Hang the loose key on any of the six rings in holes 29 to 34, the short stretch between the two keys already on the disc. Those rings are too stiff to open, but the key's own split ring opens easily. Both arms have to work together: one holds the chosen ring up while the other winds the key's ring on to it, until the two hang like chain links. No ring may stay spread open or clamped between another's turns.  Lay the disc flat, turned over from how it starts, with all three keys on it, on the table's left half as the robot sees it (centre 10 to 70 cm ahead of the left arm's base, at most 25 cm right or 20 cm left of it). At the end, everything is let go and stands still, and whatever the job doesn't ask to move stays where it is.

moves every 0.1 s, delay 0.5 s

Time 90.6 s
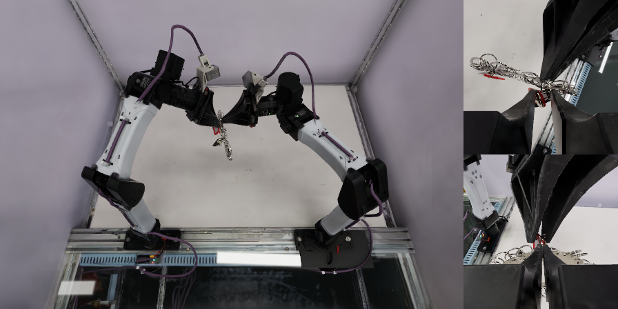C561 R494651364401501486486502599002 L492652363582556512542455421019

R501503501
R501503501
R500503502
R500503502
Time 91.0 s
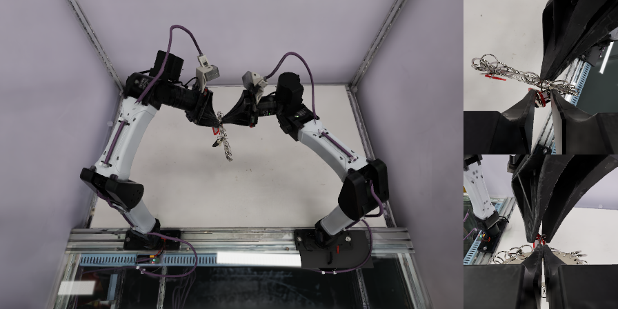C561 R494650363401500486486501599002 L492652363582556512542456421019

R500502501
R500503501
R500502501
R500502501
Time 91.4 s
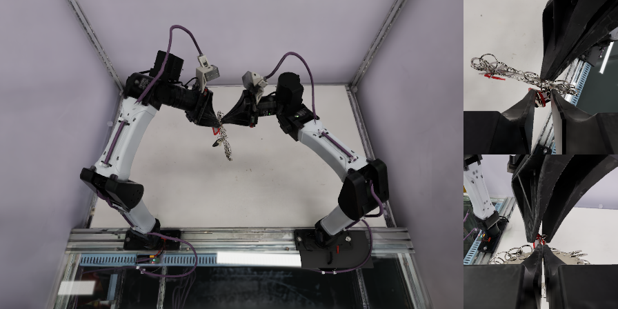C561 R494650363401501486486501599002 L492652363582556512542456421019

R500502501 L501500501506505501500
R500502501 L501500500512509502500
R500502501 L501500500518513503500
L501499500522515503500
L500499499524516503500
L500498498526517503500
L500497497527517504500
R499498501 L499497497527517504500
R499498501 L499497498527517504500
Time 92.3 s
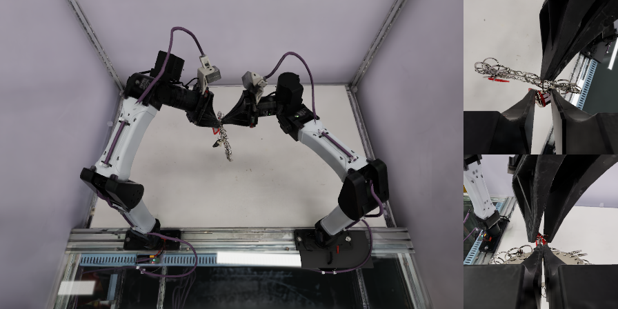C561 R494651363401501486486503599002 L492652363582556511537463415019

R499498501 L499497497527517503500
R499498502 L499497497527517504500
R499498502 L499497497527517504500
R499499502 L499497497527517504500
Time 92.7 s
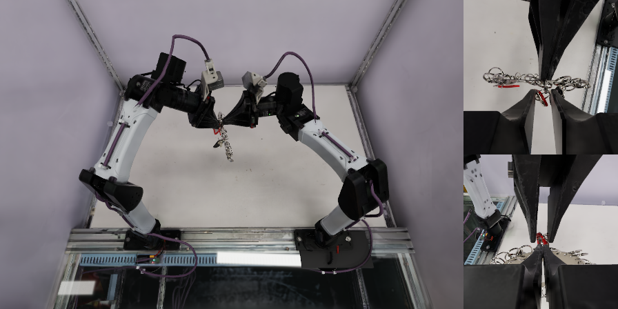C561 R495651363401502486486504599002 L492653363582556510524482405019

R499499502 L499498497527517504500
L499498497527517504500
L499498497527517504500
L499498496526517504500
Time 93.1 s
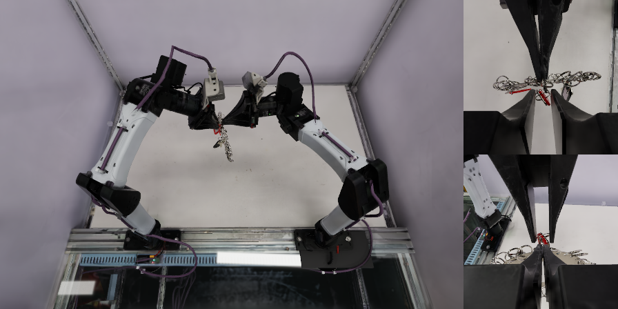C561 R495651363401501485485503599002 L492653362582556510509505401019

L499498496526517504500
L499498496526517504500
L499498496526517504500
L499498496526517504500
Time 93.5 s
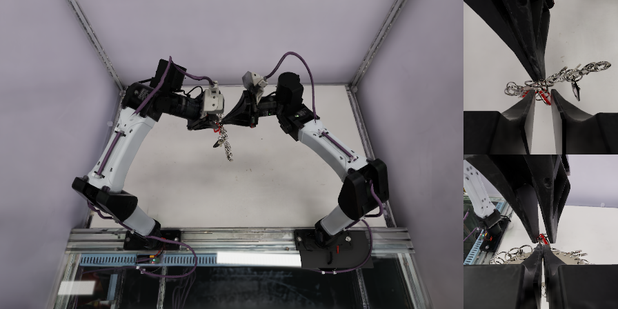C561 R494651363401501485485502599002 L492653362583556510493528404019

L499498496526517504500
L499497496520513503500
L499497496513508502500
L499496496508505501500
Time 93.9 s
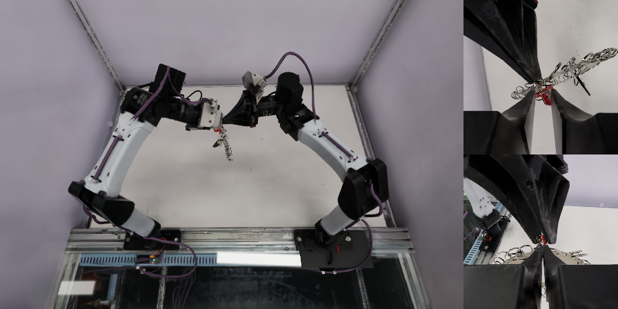C561 R494651363401501485485502599002 L492653362582556510478548415019

L499497496505503501500
L499496496504502500500
L499497496503501500500
L499497496
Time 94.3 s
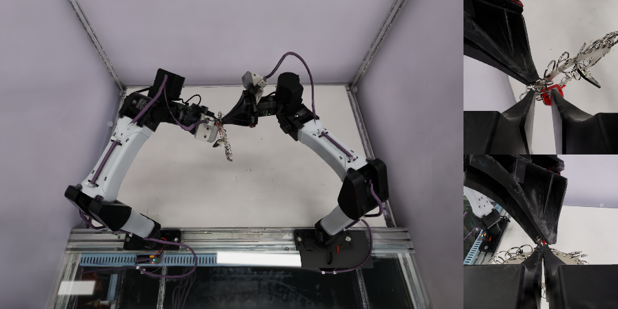C561 R494651363401501485485502599002 L491654362582556510466563430019

L500498496
L500498497
R501502501 L500499497
R501502501 L500499497
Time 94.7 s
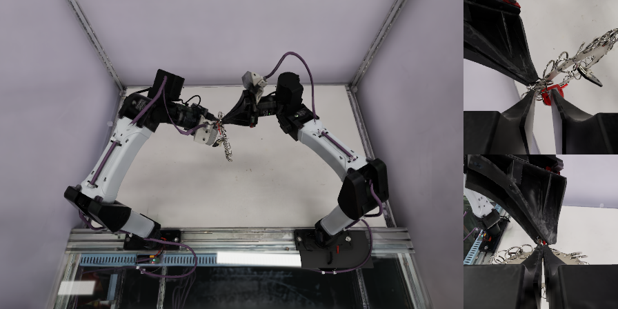C561 R494651363401501485485502599002 L491654362582556510464565433019

R501502501 L500499497
R501502501 L500499497
R501502501 L500499497
R501502501 L500499498
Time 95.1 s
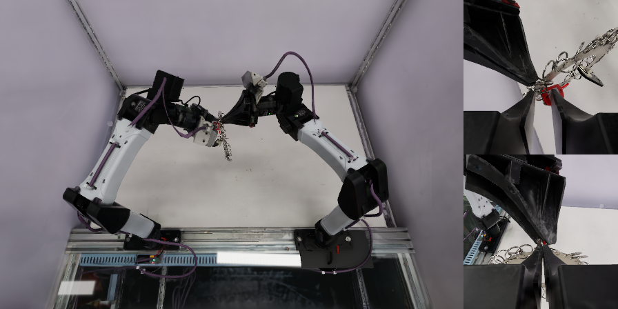C561 R494650363401501485485502599002 L491654361582556512464567435019

R501502501 L500499498
R501502501 L500499498
R501502501 L500499498
R501502501
R501502501 L500499498
R501502501 L500499498
R501502501
R501502501
R500502501
R500502501
R500502501 L500499499499500500514
L500499499499500500510
L501500500499500500507
R496495492503496501499 L502506507
R495491487504494502499 L503512513498499503500
R496490488505494503499 L503512514498498503500
R497490489504495503499 L502510512499498503500
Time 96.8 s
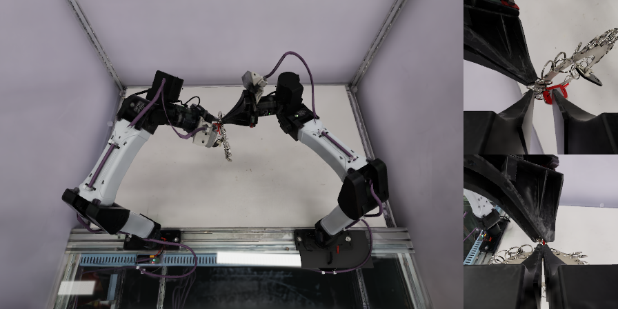C561 R495651364401501487487504599002 L491652360583555511464567435026

R497491490504496502499 L500504508
R499492493503497502499 L498499505
R500494495503498501499 L498498504
R501494498 L498498503
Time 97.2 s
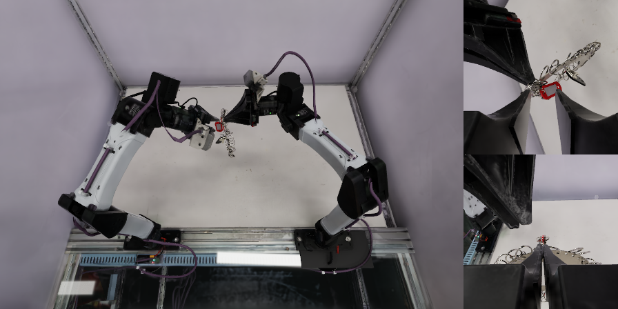C561 R496653367400503491491507599002 L491651358583554510464568436030

R501495499 L499498502
R501495500 L499498502
R501495500 L500497501
R501495500 L500497500
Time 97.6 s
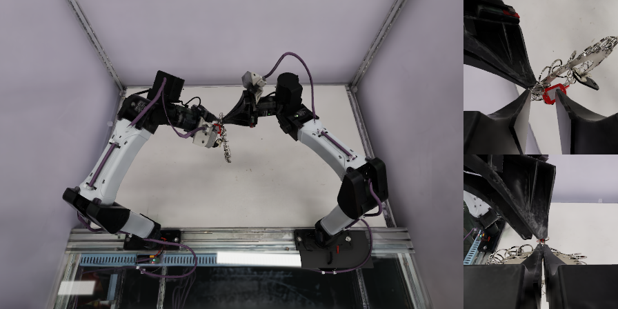C561 R494653365401502488488504599002 L492653360582556509463566434030

R501495500 L500497500
R501495500 L500498500
R501495500
R501496500
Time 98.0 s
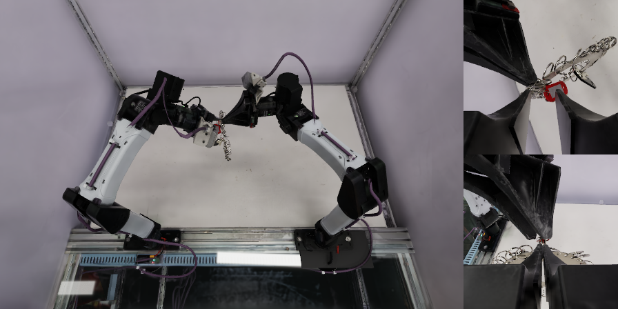C561 R494652364401502487487504599002 L491654360582557511463566434030

R501497500
hold
hold
R500503501
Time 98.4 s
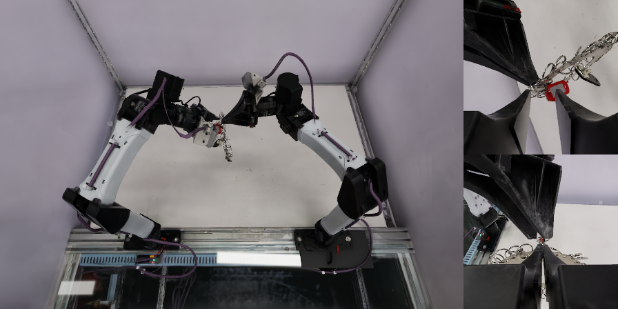C561 R494652365401502487487503599002 L491653361582556511463566435030

R500502501
R500502501
hold
hold
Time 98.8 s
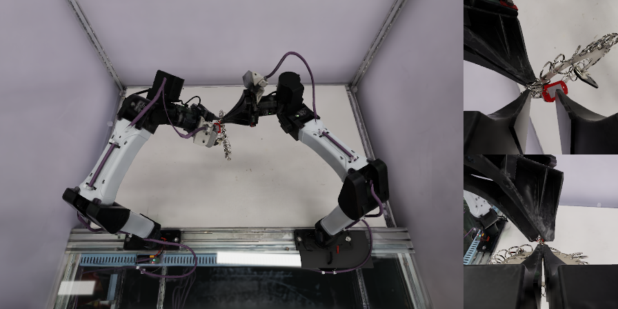C561 R495651364401501487487501599002 L491653361582556511463566435030

hold
hold
hold
hold
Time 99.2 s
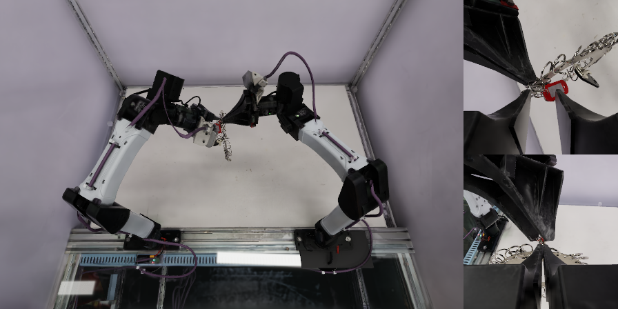C561 R495651364401501487487502599002 L491653361582556511463566435030

hold
hold
L499498499493496499500
L498497499487492498500
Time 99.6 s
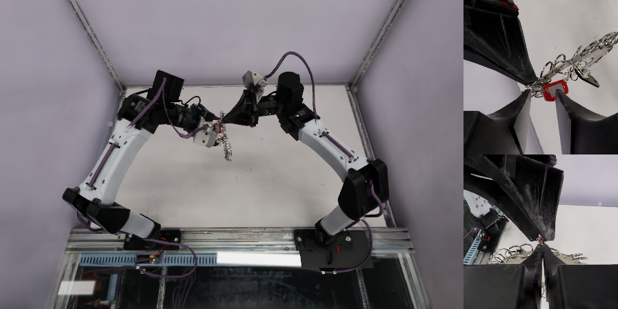C561 R495651364401501487487502599002 L491653361582556511463566435030

L498497499480488497500
L498504498475486498500
L497511500470485498500
L497514501468485499500
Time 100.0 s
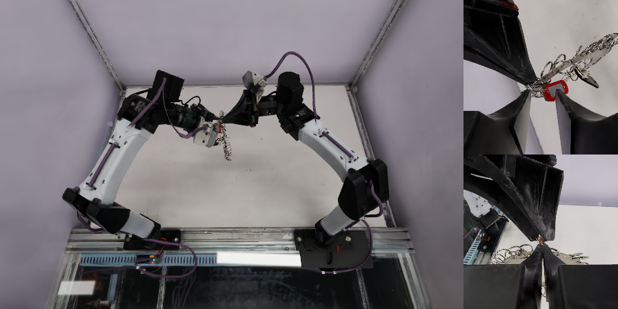C561 R495651364401501487487502599002 L491653361582556511463566435030

L497514501468484498500
L498513499468484498500
L499513497468485498500
L500512498468485498500
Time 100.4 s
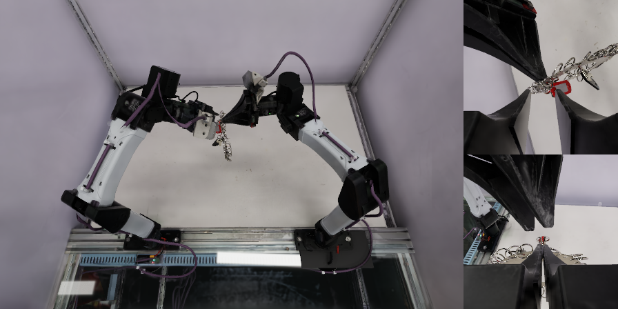C561 R495651364401501487487502599002 L491648360583553514473562426030

L501512499468485497500
L501514499468484498500
L501513499468484498500
L501511500469484497500
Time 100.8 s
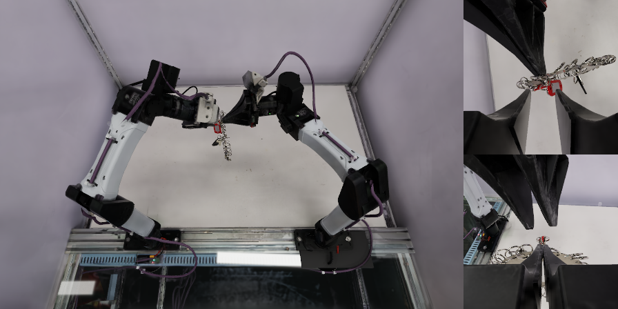C561 R495651364401501487487502599002 L490648361583554515487544411030

L501511500469484497500
L501512500469484497500
L502511500469485497500
L502511500469485497500
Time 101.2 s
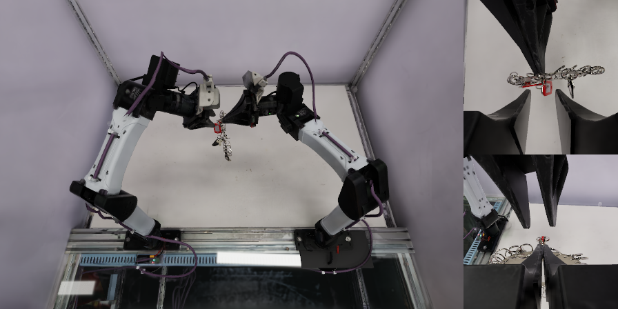C561 R495651364401501487487502599002 L490648361583554514502522403030

L501511501469485497500
L501511500469484497500
L501510500469484497500
L501510500470485497500
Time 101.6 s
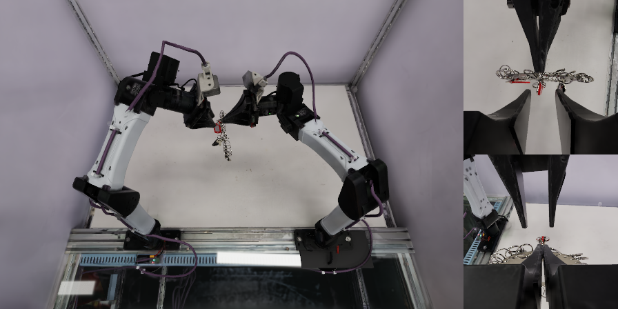C561 R495651364401501487487502599002 L490648362583554515518499402030

L502509500476489498500
L502509501483493499500
L502509500488497500500
L502508500492499500500
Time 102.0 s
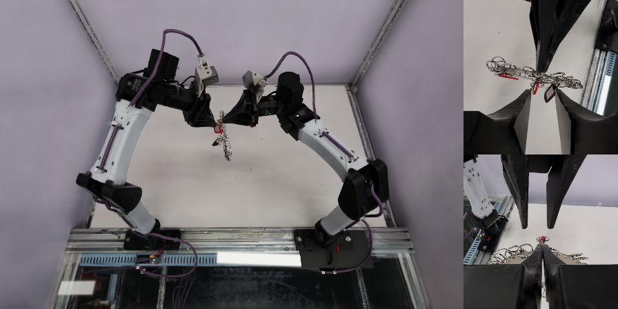C561 R495651364401501487487502599002 L490648362583555514532476408030

L502508501493500500500
L502509502494500500500
L501509502495500501500
L500507501496500501500
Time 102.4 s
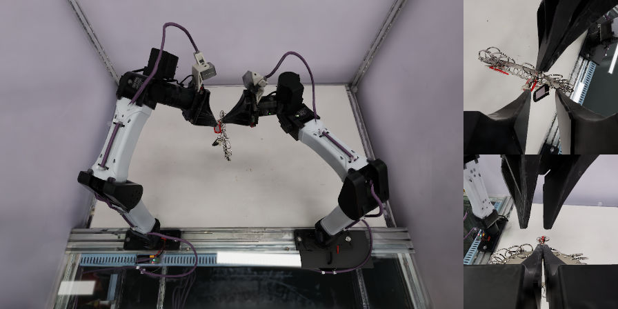C561 R495651364401501487487502599002 L490648362582555514541461418030

L500504500
hold
hold
hold
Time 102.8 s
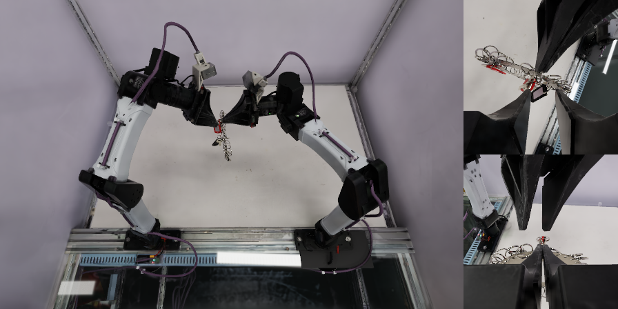C561 R495651364401501487487502599002 L490649362582555513541457420030

hold
L499499502502499495500
L498500503504498491500
L498501505505497487500
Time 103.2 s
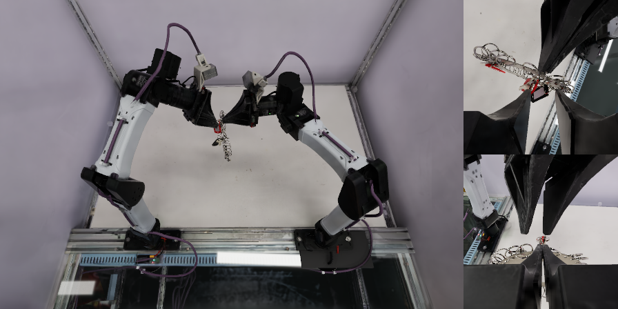C561 R495651364401501487487502599002 L490651363582556511542455421030

L499496505508496484500
L503488505511497483500
L506487505512498485500
L509488506510500489500
L510491506508500493500
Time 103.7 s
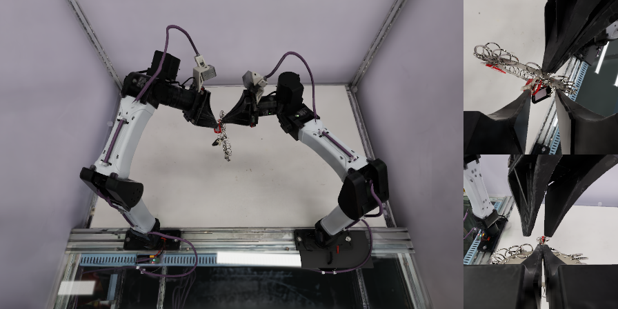C561 R495651364401501487487502599002 L489653363583554511541452423030

L508494505506500496500
L505497502504500498500
L503500500503500499500
L502500499503500499500
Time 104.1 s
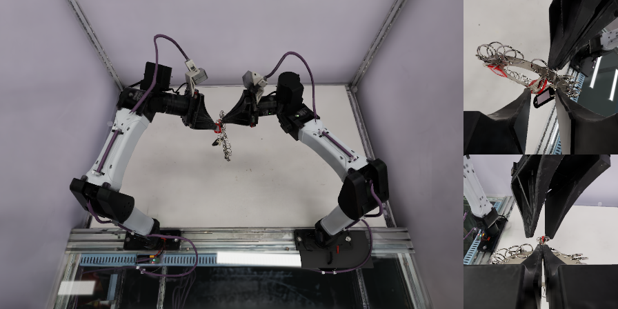C561 R495651364401501487487502599002 L489654364589543516538450423030

L502501499
L502501498
L502500497
L501498498
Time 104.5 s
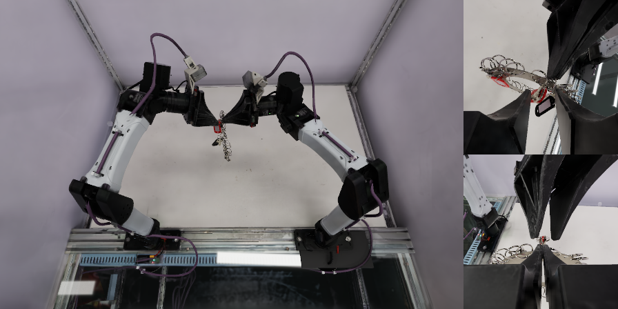C561 R495651364401501487487502599002 L490652366590539518537451421030

L500497499
L499498500
hold
L499502501
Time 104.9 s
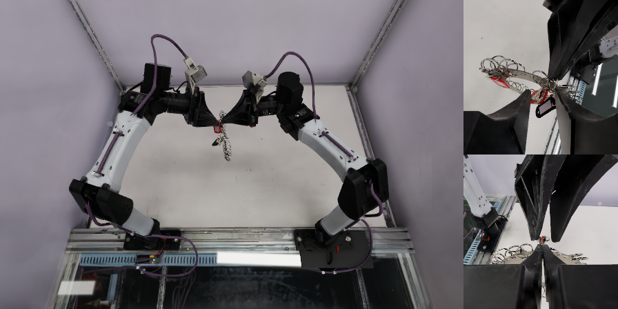C561 R495651364401501487487502599002 L491653366591538518537451421030

L499502501
L499502501
L501503501506502502500
L502504500514505504500
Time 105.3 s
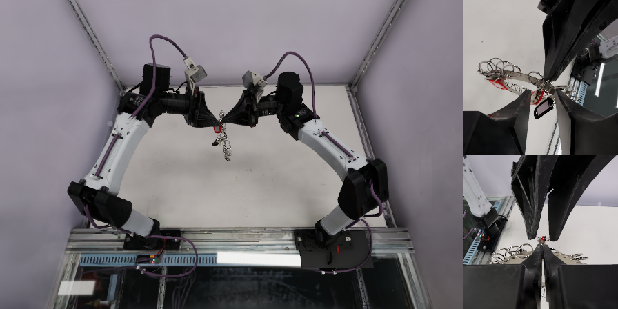C561 R495651364401501487487502599002 L491652365591537519536453419030

L502504500513505504500
L501502500511504503500
L499499502508502501500
L499499502505501501500
L499499502504501500500
L499499502504501500500
L499499502503500500500
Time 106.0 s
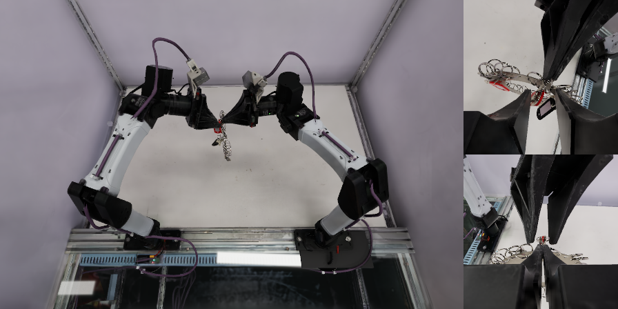C561 R495651364401501487487502599002 L492653365591538518534459416030

hold
hold
hold
hold
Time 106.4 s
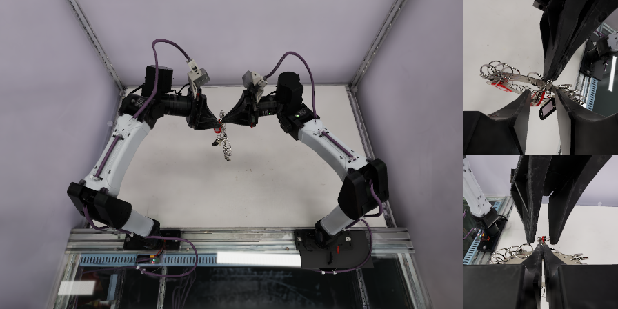C561 R495651364401501487487502599002 L492653365591538518533462414030

hold
hold
hold
hold
